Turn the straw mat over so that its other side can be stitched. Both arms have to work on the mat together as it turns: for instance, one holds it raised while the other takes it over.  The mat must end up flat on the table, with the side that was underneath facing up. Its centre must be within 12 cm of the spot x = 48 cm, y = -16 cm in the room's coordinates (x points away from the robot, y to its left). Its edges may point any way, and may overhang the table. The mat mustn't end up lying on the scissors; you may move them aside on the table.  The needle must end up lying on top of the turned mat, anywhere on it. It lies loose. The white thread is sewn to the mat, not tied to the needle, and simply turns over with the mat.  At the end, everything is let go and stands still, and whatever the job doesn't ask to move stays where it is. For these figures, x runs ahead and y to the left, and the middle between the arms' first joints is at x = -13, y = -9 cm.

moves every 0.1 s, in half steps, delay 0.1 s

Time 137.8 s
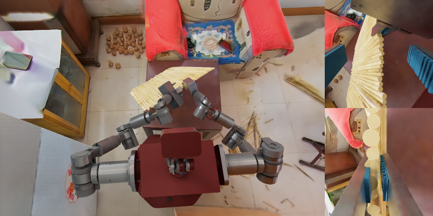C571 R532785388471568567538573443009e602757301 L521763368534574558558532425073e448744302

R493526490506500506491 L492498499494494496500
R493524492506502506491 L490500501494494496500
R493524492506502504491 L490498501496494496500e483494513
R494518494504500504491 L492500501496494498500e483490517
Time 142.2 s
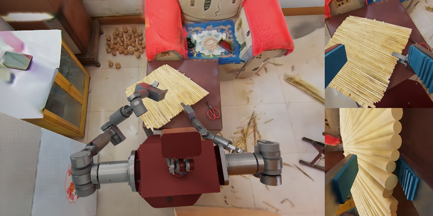C571 R534843371465555576530583453045e602768275 L495761370539577550587486454073e427746306

R502522500 L484506499494496498500
R507510490 L490504499
R513500481 L496502500e486496505
R515500477 Le486496505
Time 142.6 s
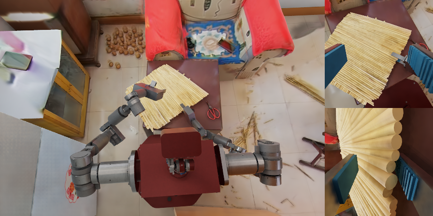C571 R534845370464554576531584455045e602767277 L492762370539578548588483456073e425747306

R517500477
R517500477
R513502485
R511498487495490492500
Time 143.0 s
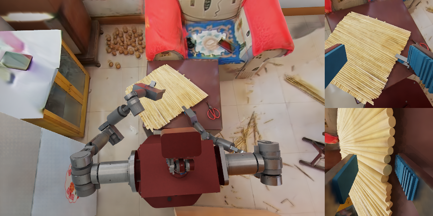C571 R537845365464554576531584455045e606768272 L492762370539578548588483457073e424746306

R511496483489478483500
R515494485487480485500
R511498489491488491500
R511500485489486489500e547484543
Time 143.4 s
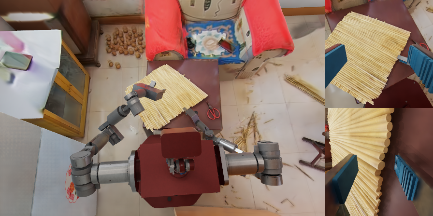C571 R540844362461563567546577455045e612767271 L492762370539578548588483457073e424746306

R515498481487478481500
R521500481485478479500
R525498484485478479474
R523500481487476479474
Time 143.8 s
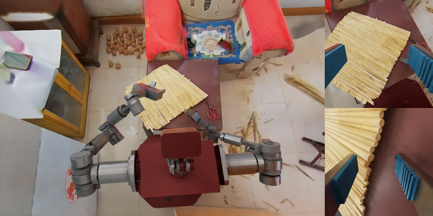C571 R542844358460574554563565458037e622762283 L492762370539579548588483457073e424746306

R523500481487476479492
R523500481487476477500
R521500483487476479500
R519502485487476481500
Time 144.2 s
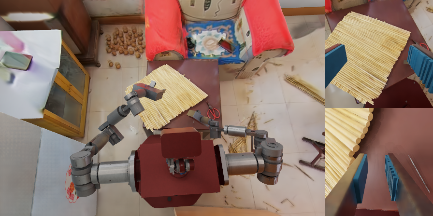C571 R547844353464585539580550467021e628753298 L492762370539579548588483457073e424746306

R512502493493486488500
R510500493493488488500
R513502489491484485500
R511504489491486487500
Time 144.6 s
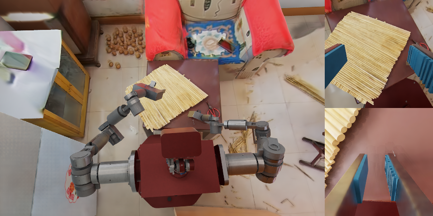C571 R550845350469591528589538476021e627747307 L492762370539579548588483457073e424746306

R508502493493486488500
R511504491493484488500
R508502493493486488500
R504502496495492492500
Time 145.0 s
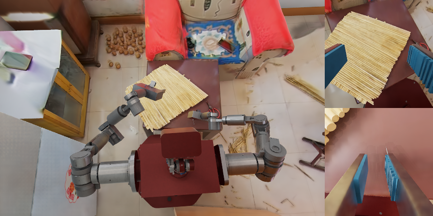C571 R552846348475595520595528485021e624742314 L492762370539579548588483457073e424746306

R504504496495492492500
R508506495493488490500
R504504494493488490500e482502505
R504502494495490490500e484508499
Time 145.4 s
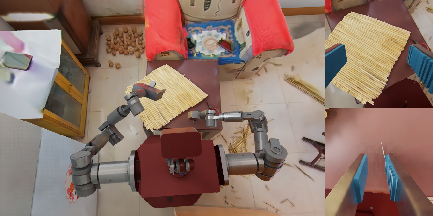C571 R553846347481597514598520493021e620739317 L492762370539579548588483457073e424746306

R503502492496494496500
R502504496496494496500
R504506496495492492500
R502504498497492492500
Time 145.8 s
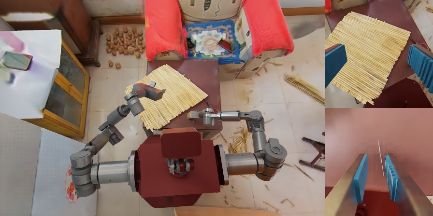C571 R554847346486599509599515499021e617739318 L492762370539579548588483457073e424746306

R502504498496492494500e486512495
R502504496496494494500e489516491
R500504496496496494500
R500504496496496496500
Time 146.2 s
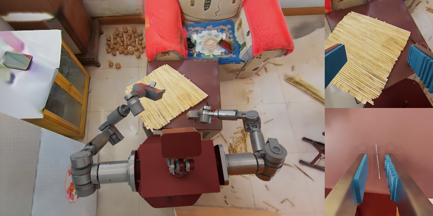C571 R555848346490599507599509504021e613740318 L492762370539579548588483457073e424746306

R500502498496496498500
R502504498496494496500
R502504498496494494500e484512493
R500504498496494494500e483514491
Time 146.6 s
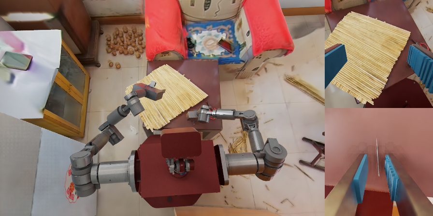C571 R555849346493600503599506508021e610740318 L492762370539579548588483457073e424746306

R500504498496494494500
R500504498496494494500
R500504498496494496500
R500504498496496496500
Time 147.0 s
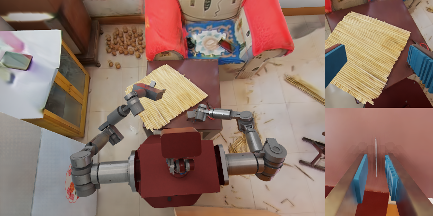C571 R555850345498600500599502513021e606742318 L492762370539579548588483457073e424746306

hold
Re500508494
Re504508492
hold
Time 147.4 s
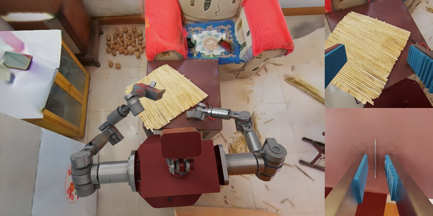C571 R555850346499600500599501515021e604742318 L492762370539579548588483457073e424746306

hold
hold
hold
R500504498500500500488
R500506496500500500488
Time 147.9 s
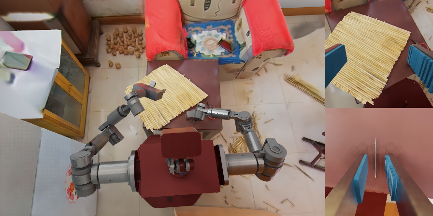C571 R555850345500600499599500514017e604742317 L492762370539579548588483457073e424746306

R500506498
R498506498
R498506498
R500506498
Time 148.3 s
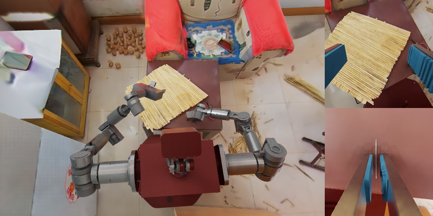C571 R555851345500600500599501514009e603743317 L492762370539579548588483457073e424746306

R500504498
R500504498e501512488
R500506500e501514488
R498506498
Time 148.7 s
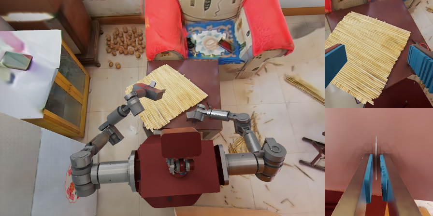C571 R555852345500600500599500514009e603744316 L492762370539579548588483457073e424746306

R498504498
R500504498
R500504498
R500504498
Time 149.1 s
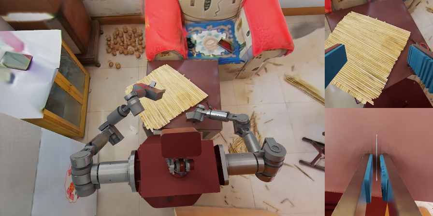C571 R555853344500600499599500514009e602745315 L492762370539579548588483457073e424746306

R500504500
R500504500
hold
hold
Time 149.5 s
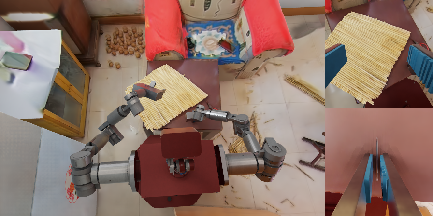C571 R555854344500600499599500514009e602745315 L492762370539579548588483457073e424746306

hold
hold
R500502500500500500491
R500502500500500500491
R500500500
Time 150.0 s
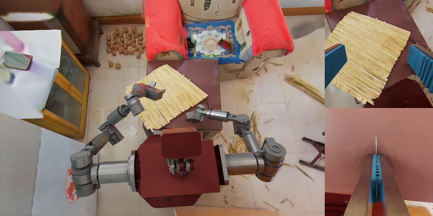C571 R555854344500600499599500514000e602745315 L492762370539579548588483457073e424746306

hold
hold
R500492500
R500484500
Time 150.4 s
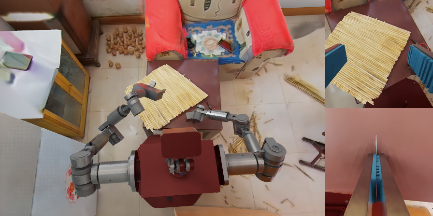C571 R555853344500600499599500514000e602745315 L492762370539579548588483457073e424746306

R496480500
R490478499
R488476499
R492484499
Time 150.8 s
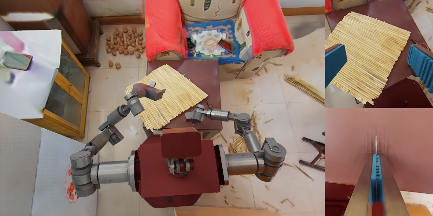C571 R553850343500600499599500514000e603744316 L492762370539579548588483457073e424746306

R498494500
hold
hold
hold
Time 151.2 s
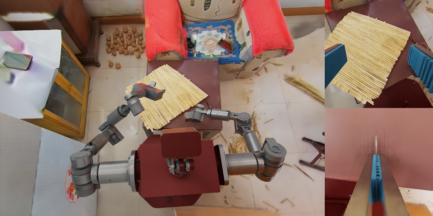C571 R553848343500600499599500514000e604743316 L492762370539579548588483457073e424746306

hold
R492494507502508504500
R481490513501514508500
R479488513501514508500
R479486513504514506500
R487492509502508504500
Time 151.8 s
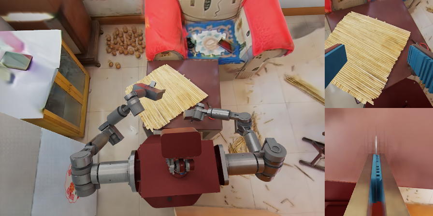C571 R549846345495600501600505505000e604743316 L492762370539579548588483457073e424746306

R485496509500506504500
R479494513502510506500
R477494515502510506500e491510491
R477494515502510506500e487510491
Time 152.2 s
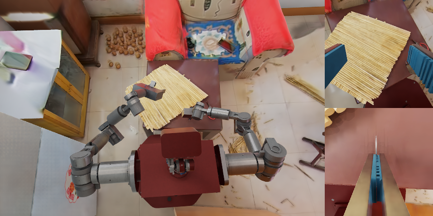C571 R546844348491600502600509498000e603743316 L492762370539579548588483457073e424746306

R477494515502512506500
R483496509500508504500
R483496509500506504500
R477496513502508504500
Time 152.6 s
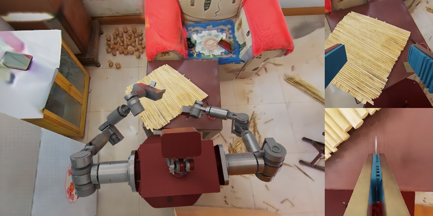C571 R541843351488599504599512491000e601744316 L492762370539579548588483457073e424746306

R475498514502510504500
R477498515502510506500
R477496515502510506500
R477496515502510504500
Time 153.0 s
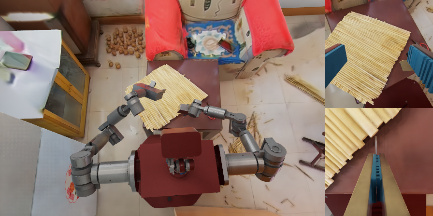C571 R537843354485599506597516484000e598744316 L492762370539579548588483457073e424746306

R485498509
R485500509500504504500
R479500513500508506500
R475500514502510506500e479508491
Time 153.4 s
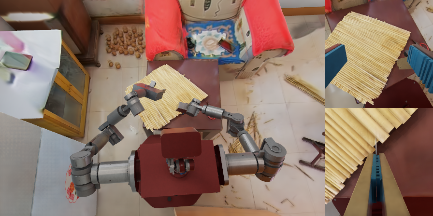C571 R533842357482598507596519479000e594744315 L492762370539579548588483457073e424746306

R475500514502510504500e477506490
R477500515502510504500
R475498514502510506500
R475500514502510506500
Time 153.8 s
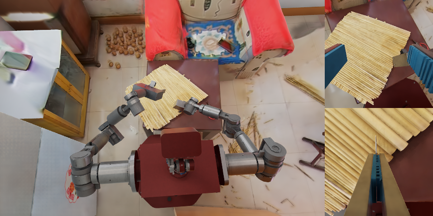C571 R528842361479597511593523472000e590744314 L492762370539579548588483457073e424746306

R477502515502510506500
R479502513502510506500
R479502513500510504500
R479502511500508504500
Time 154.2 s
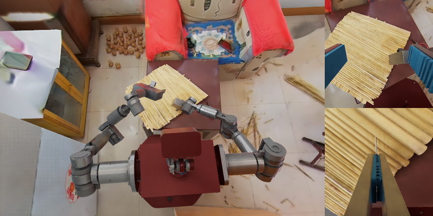C571 R523842364476596514589527465000e585744313 L492762370539579548588483457073e424746306

R479502509502508506500
R490502505502506504500
R492502505500506502500
R488502507500506502500
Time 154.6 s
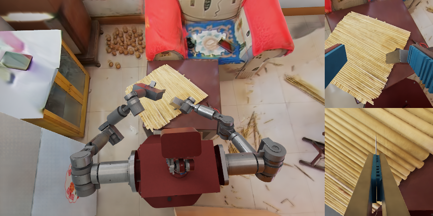C571 R520842366474595516586531460000e581744312 L492762370539579548588483457073e424746306

R486502505502506504500
R488502505502508504500
R492504505500506504500
R492504505500504504500
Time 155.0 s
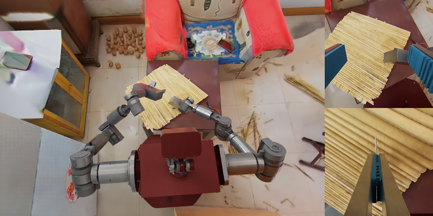C571 R517843368472594518583533456000e578744311 L492762370539579548588483457073e424746306

R492502505502506502500
R492502503502506502500e496494504
R494502504e494492504
R496504502500504502500
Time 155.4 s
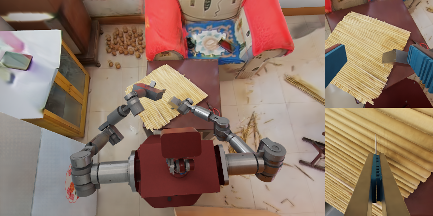C571 R515844368471594519581535453000e575743310 L492762370539579548588483457073e424746306

R498500504
R498502500500502502500
R498504502500504502500
R498504502500506502500
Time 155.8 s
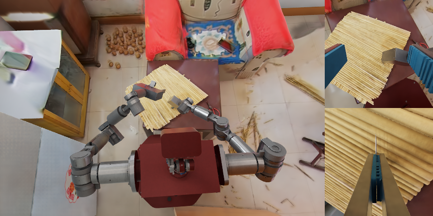C571 R515844369470593521579536451000e575743310 L492762370539579548588483457073e424746306

R496502502500506504500
R496502502502504504500
R498504502502504502500
R500504502500504502500
